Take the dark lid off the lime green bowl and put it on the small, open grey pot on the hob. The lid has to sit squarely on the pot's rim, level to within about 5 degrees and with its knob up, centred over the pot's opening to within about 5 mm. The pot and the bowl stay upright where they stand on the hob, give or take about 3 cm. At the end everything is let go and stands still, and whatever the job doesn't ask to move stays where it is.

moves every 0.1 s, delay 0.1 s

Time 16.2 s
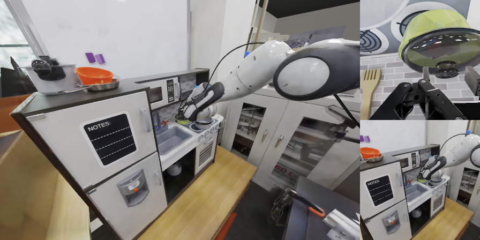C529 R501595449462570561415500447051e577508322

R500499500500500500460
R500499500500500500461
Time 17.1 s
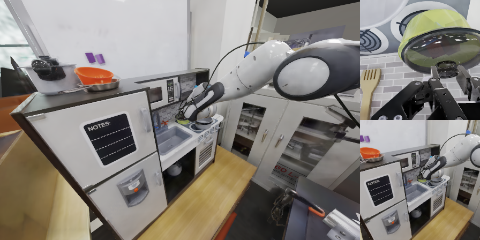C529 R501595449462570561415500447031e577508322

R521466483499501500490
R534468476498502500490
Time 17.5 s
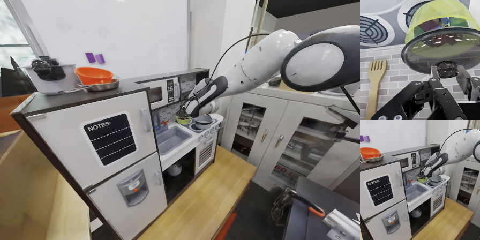C529 R503589449462569561415500448031e579503321

R547489467496504500490
R548493466496505500490
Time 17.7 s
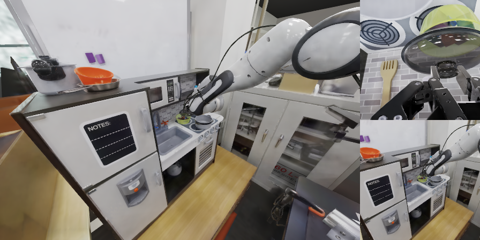C529 R511586447465570561413500450031e582496319

R542494468496505501490
R543495468496505501490
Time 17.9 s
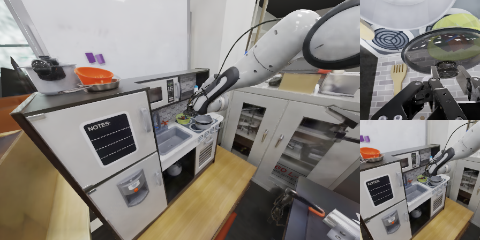C529 R518586445467572561412500452031e585492318

R541494469497504501490
R539494471497504502490
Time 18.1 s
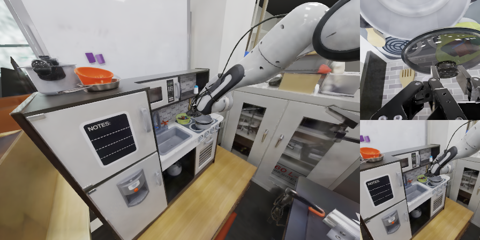C529 R523586443468573561411499455031e587489317

R529493474498502502490
R524494476
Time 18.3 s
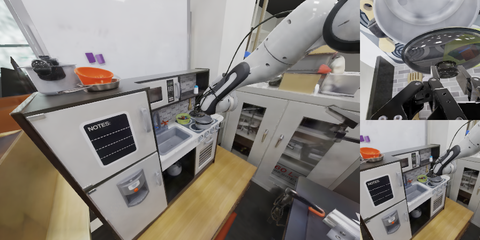C529 R529586441470574561410498457031e589486316

R519495478
R517496480
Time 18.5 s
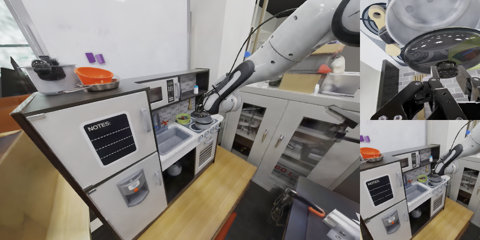C529 R532586439470574560409497458031e591484315

R516496481
R514495483
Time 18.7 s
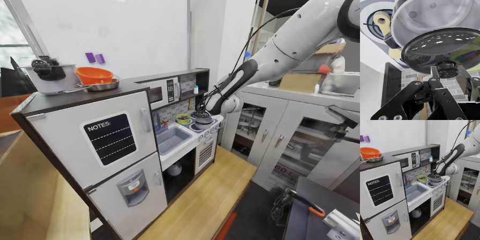C529 R534587439470574560409496458031e593484315

R510494484
R508495486
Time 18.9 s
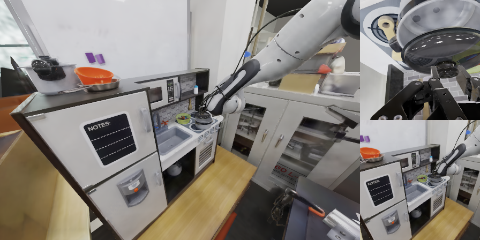C529 R536588438469574560409496459031e595483316

R506497486
R506499487
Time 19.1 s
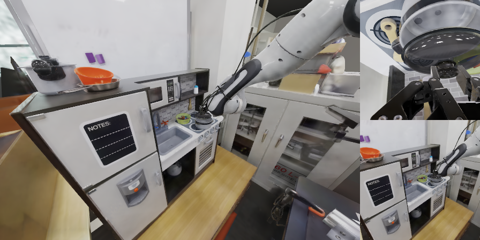C529 R537588437469574560409496459031e595483316

R506499488
R504497489
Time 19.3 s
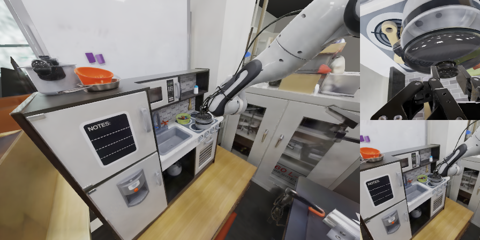C529 R538589436469574560409496459031e596483316

R503495490
R501494491
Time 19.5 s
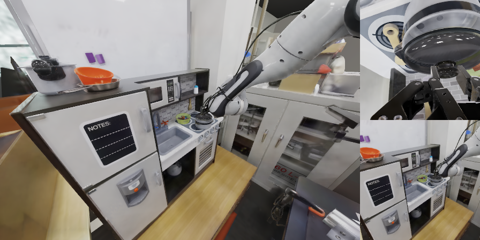C529 R539589436469574559409496459031e596483316

R501493491
R501493491
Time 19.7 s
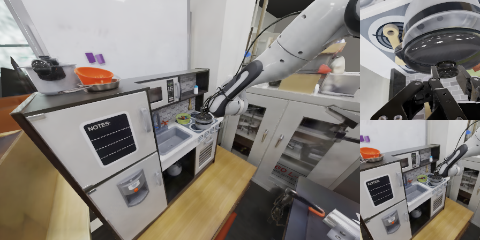C529 R538589436469574560409496459031e596483316

R502494492
R502495493
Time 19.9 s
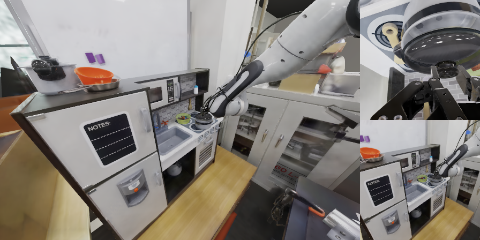C529 R538589435469574560410496457031e597482316

R502496495
R501498498
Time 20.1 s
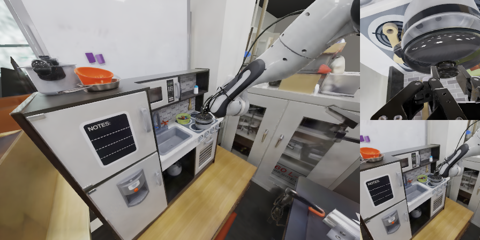C529 R538588434468573560410497457031e597482315

hold
hold
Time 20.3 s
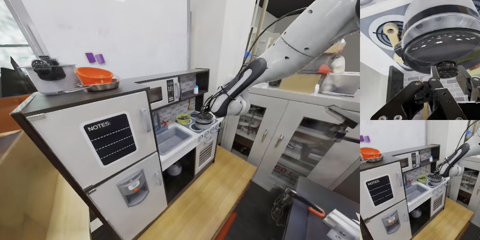C529 R539588433468573560410497456031e598481315

R500501502
R500501502
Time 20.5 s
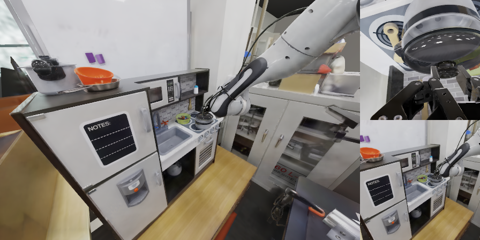C529 R539587433468573560410497457031e598480315

R499501502
R499501502
R499501501
R499501501
R499501501
R499501501
R499501501
R498501501
R498501501
R498501501
R499501501
R499501502
R499504502
R499507501
R499508501
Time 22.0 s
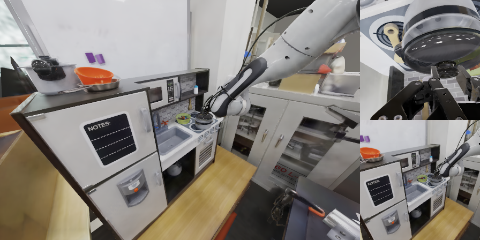C529 R539588433469574560410497457031e598481315

R499509502
R498509503
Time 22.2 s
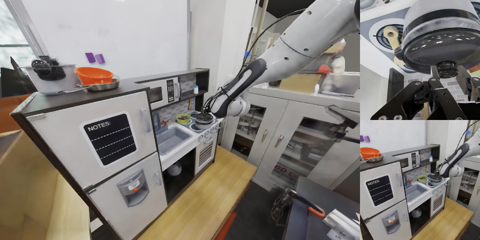C529 R539589433469574559410497457031e598481315

R498508503
R498508504
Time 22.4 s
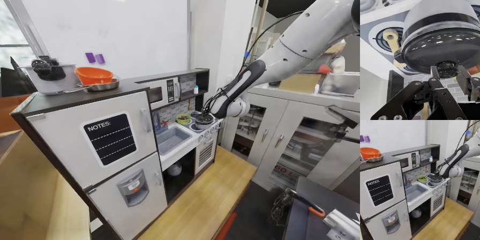C529 R539590433469574559410497457031e597482316

R498506505
R498505506
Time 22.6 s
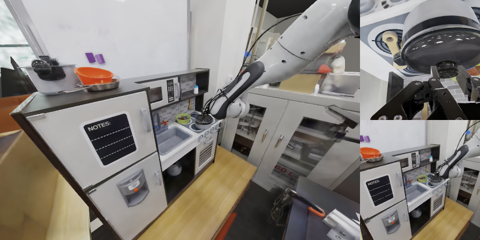C529 R539592433469574559410497457031e597482316

R498504506
R498505506
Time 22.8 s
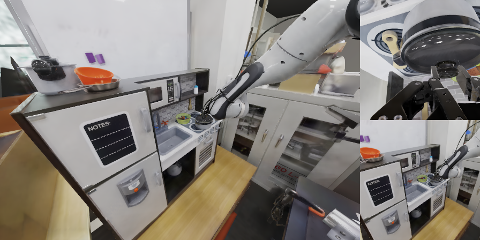C529 R539592433469574559410497457031e597483316

R498507505
R498508505
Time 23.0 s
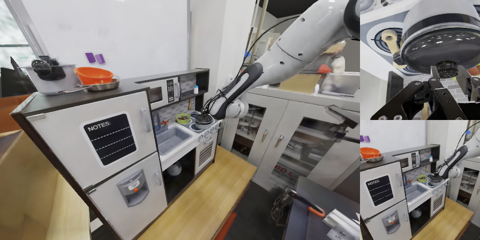C529 R538592434469574560410497457031e597483317

R499510504
R499511503
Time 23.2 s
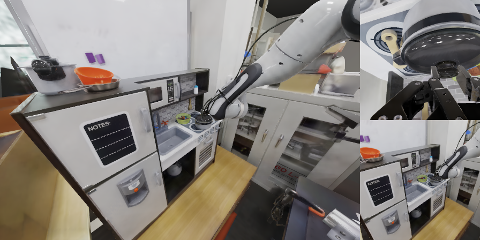C529 R538592435469574560410497457032e597484317

R499510502
R500510501
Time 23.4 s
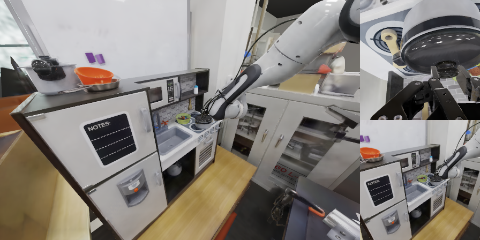C529 R538593435468573560410497457032e596484318

R500509501
R500509500
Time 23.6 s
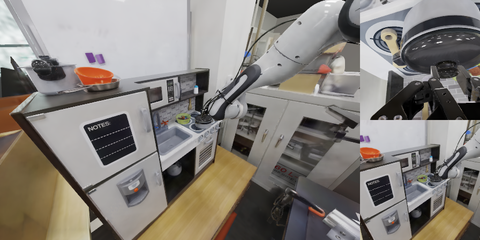C529 R538593435468573560410497457032e596484318

R500509500
R500509500
R500509500
R500509500
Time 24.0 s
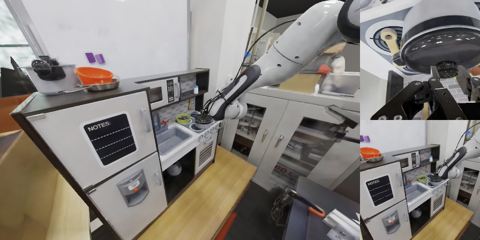C529 R538593435468573561410497457032e596485318

R500509499
R501509499
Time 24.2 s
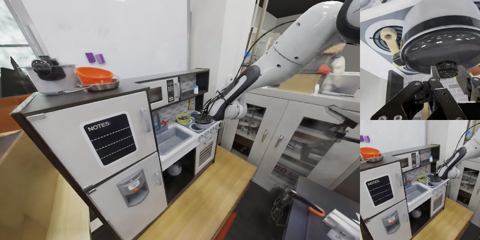C529 R538593436468573561410497457032e596485318

R501509498
R501509498
R501504498498501499540
R500500499498501499540
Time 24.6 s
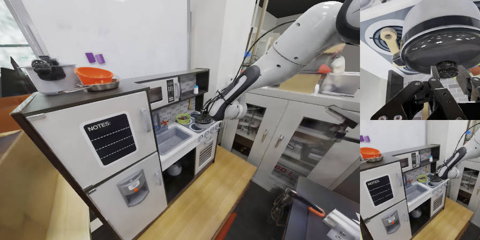C529 R538593436468573561410497457032e596485318

R500500499498501499540
R501497500499500500540
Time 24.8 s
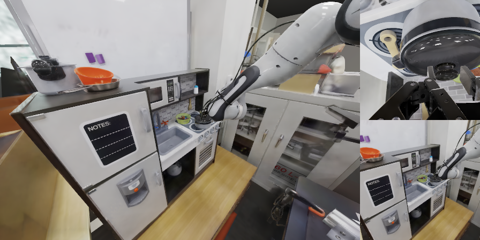C529 R538594435469573560410497457046e596485318

R503491498500500500539
R505486496500501500529
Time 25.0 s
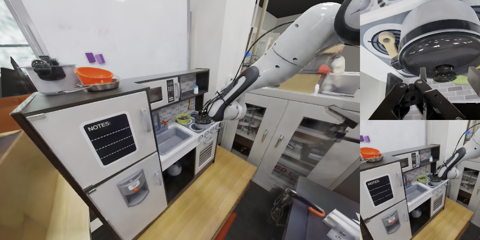C529 R537594435469574560410497457060e596485318

R508478490500501500519
R511469483500501500509
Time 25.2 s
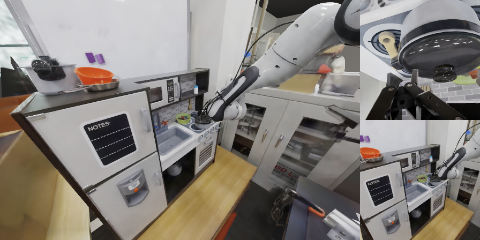C529 R537594435469573560410497457085e596485318

R516461472
R521455462
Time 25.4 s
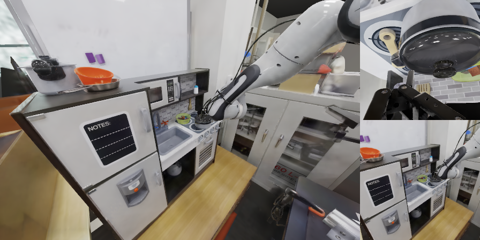C529 R537593435468573560410497457089e596485318

R523456457
R524459455
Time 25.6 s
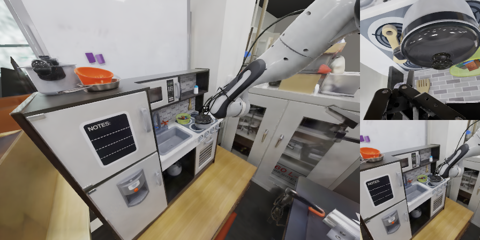C529 R539587432469573561410497457089e597480314

R522467459
R519474464
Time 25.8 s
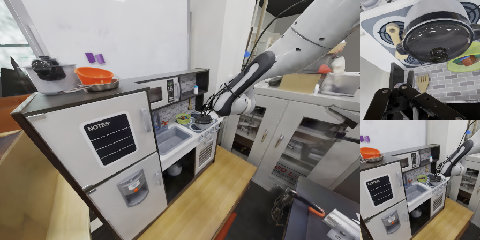C529 R541582427469573561410497457089e599475309

R516482473
R512487480
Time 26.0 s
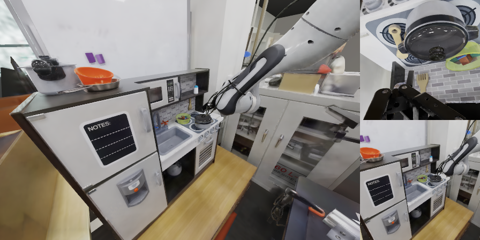C529 R543579424469573561410498457089e601472306

R509490485
R508491488
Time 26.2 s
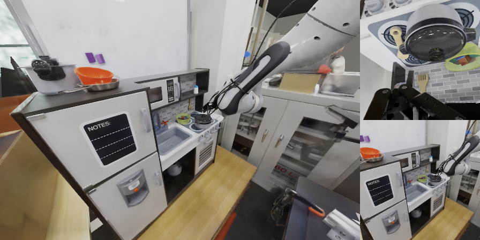C529 R544579422469573561410498457089e602471305

R507491490
R506490491
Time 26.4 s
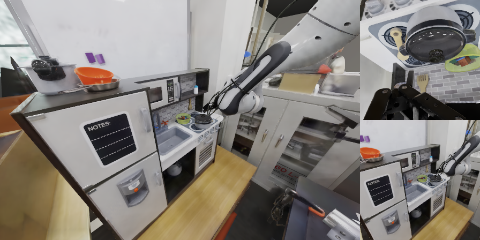C529 R544579422469573560410498457089e602470304

R506490492
R504492493
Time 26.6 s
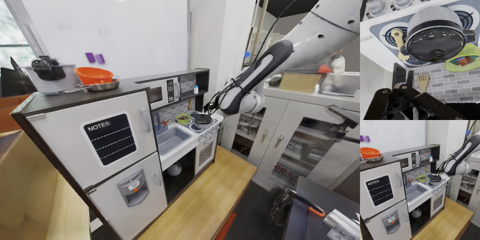C529 R545578421469573561410497457089e602470303

R502496495
R500500497
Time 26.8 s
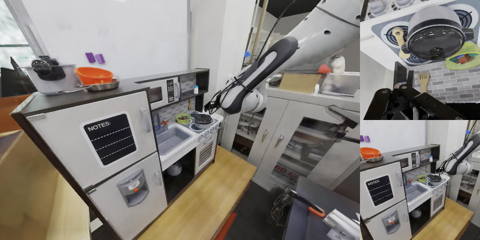C529 R545576420469573561409497458089e603468302

R499502500
R499503502
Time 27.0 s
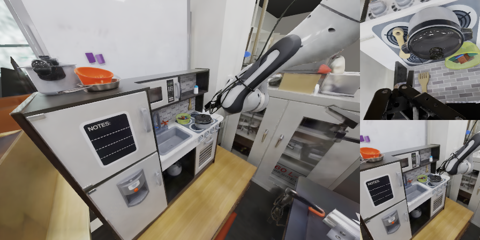C529 R546576419469573561409497458089e603468301

R499502503
R499502503
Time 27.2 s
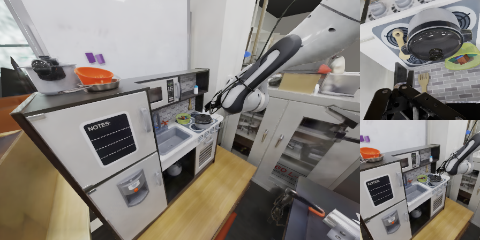C529 R546576419469573560409497458089e603468301

R499501503
R498501503
R498501503
R498501503
R498501503
R498501503
R499501503
R499502503
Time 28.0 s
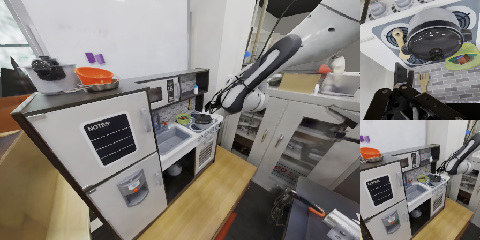C529 R546576419469574560409497458089e603468301

R499502502
hold
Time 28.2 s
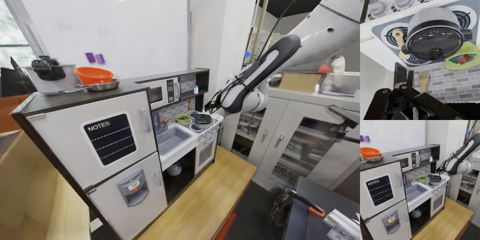C529 R545576419469574560409496458089e603468301

hold
hold
